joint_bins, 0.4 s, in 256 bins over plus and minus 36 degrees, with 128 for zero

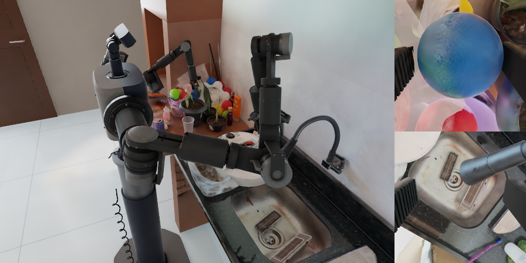R joints -9 59 73 -102 65 149 1, 461 -393 377, 31 -2 -95, 61 -76 22, 73. L joints 28 57 -62 -81 -61 115 -23, 528 506 112, 11 -19 -98, -8 -98 18, 67. Camera -67 -994 902, 31 77 -56, 93 -37 0

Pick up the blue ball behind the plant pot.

128 128 128 128 128 128 128 250 123 124 129 123 126 127 132 215
